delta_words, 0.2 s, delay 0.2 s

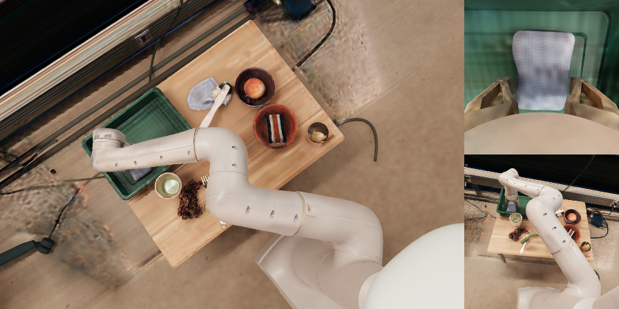R -343 1304 139, 4 100 -6, -78 0 -62, 94. Camera 1348, 1 99 12, 100 -1 0

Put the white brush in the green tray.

R up 11 tipaway 0 open 4
